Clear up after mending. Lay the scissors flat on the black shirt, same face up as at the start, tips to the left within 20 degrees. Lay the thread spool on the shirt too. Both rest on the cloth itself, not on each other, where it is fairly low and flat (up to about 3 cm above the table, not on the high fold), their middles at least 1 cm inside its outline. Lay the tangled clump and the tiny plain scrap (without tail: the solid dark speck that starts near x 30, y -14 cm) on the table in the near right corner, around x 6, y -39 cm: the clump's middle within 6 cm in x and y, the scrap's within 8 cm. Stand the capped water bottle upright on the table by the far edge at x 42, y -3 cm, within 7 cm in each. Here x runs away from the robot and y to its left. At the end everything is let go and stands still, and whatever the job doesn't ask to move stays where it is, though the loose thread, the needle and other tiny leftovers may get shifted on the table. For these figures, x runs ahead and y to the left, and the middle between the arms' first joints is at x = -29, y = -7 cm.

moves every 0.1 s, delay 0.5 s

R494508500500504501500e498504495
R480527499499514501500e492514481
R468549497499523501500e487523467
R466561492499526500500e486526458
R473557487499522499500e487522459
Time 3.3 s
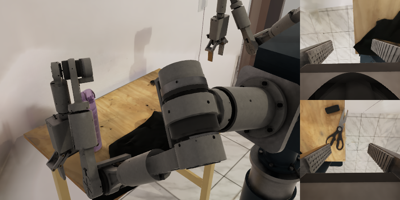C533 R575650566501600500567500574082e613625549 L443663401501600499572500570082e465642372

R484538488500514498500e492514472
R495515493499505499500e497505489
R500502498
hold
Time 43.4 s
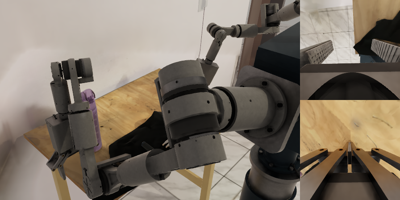C533 R543686529468595496594532509000e634608566 L443663401501600499572500570082e465642372

R513500501
R513501502
R514501502
R515500502e511486506
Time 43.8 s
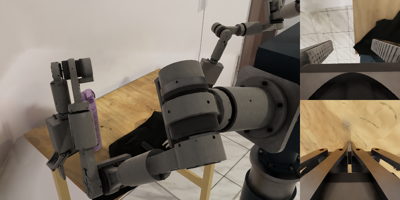C533 R548686530468595496594532509000e638605569 L443663401501600499572500570082e465642372

R513500501e508484506
R512500503
R511500502
R508501501
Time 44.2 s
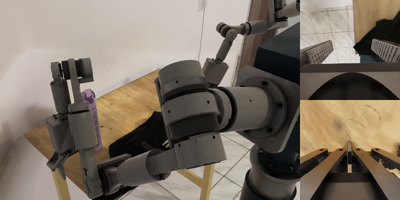C533 R554686530468595496594532509000e643603570 L443663401501600499572500570082e465642372

R506500501
R502496500e499488504
R499493500e495486504
R498490501
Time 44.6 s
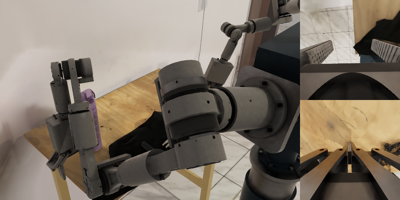C533 R559686531468595496594532509000e647599572 L443663401501600499572500570082e465642372

R498487501
R499487500500500500525
R499487500500500501525
R499487501500500501540e496480505
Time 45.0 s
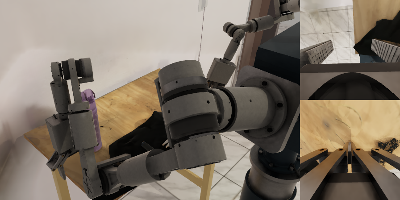C533 R562686531469595496595531509000e649597573 L443663401501600499572500570082e465642372

R500487501501500500536e495478505
R500485502501500500540
R499486500500500500538
R499492501500500500525
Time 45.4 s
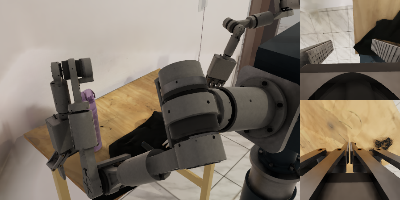C533 R562681531470595496595531509010e647592574 L443663401501600499572500570082e465642372

R499498500500500500512
hold
hold
hold
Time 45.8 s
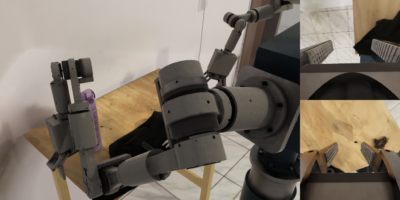C533 R562675531469595496595531509061e646585576 L443663401501600499572500570082e465642372

hold
L501502502501501500500e501501499
L504506509504505498500e505504497
L508510517509509497500e509508495
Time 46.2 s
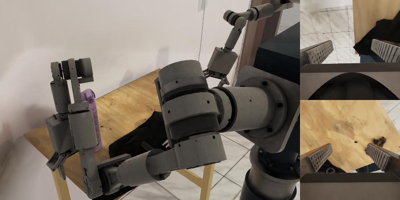C533 R562674531470595496595531509078e646584576 L443663401501600499572500570082e465642372

L512514525513512497500e515512491
L515516530516515496500e519514488
L517514535520516497500e523516486
L518510538523516498500e527517484
L517506538525516500500e529517483
L514500535526513502500e532517481
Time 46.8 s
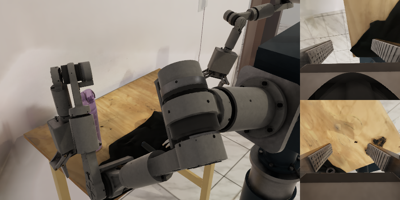C533 R562674531470595496595531509078e646584576 L444665405503600506577494564082e467643371

L510494531527510505500e534515480
L504489527526508507500e535514480
L499485520525505509500e534511481
L492482513523501511500e535509481
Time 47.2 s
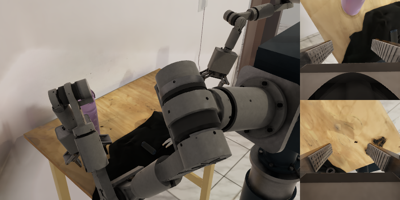C533 R562674531470595496595531509078e646584576 L451670421512593534589475537082e476650366

L487482506520498511500e533507483
L484483500517496511500e530505485
L483485495514495511500e526503486
L484487493510495509500e521502489
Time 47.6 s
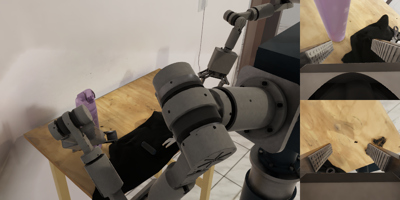C533 R562674531470595496595531509078e646584576 L455666438513569571597475506082e492657357

L487491493507495507500e515501493
L493495495504497504500e510500496
L498499498e502500498
hold
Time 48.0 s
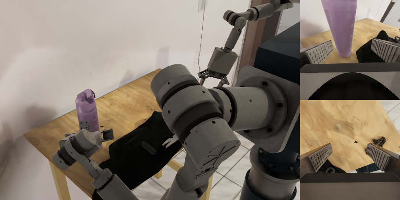C533 R562674531470595496595531509078e646584576 L449657441500546589600492504082e505660350

hold
hold
hold
L499500505
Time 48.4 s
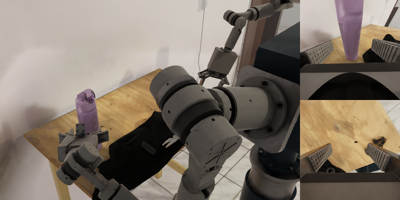C533 R562674531470595496595531509078e646584576 L444654439492537592600500509082e511660347

L499500511
L499499513e491499488
L499499513e488499482
L501502511
L500502512
L499500513e488498490
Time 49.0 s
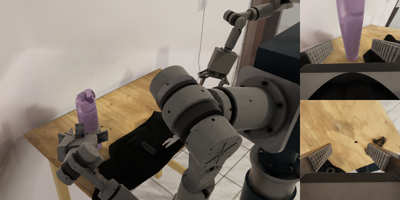C533 R562674531470595496595531509078e646584576 L443653440491537592600500509082e511660347

L499499513e485498484
L500502511
L500501512
L500500507e487497487
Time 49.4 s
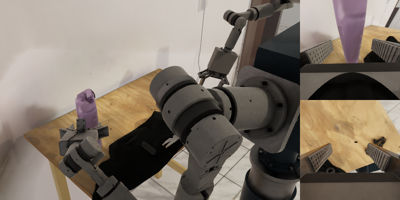C533 R562674531470595496595531509078e646584576 L443653445491537593600500509082e508660344

L500500507e484496481
L500503507
L500501507
L500499507e487497491
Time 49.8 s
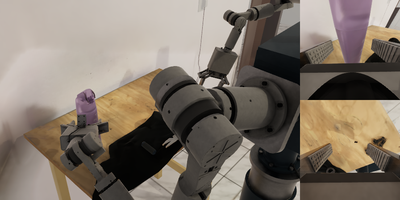C533 R562674531470595496595531509078e646584576 L443654451491537592600500509082e504660341

L499499507e484496487
L499501505
L501501505
L500500503500500500469e493498495
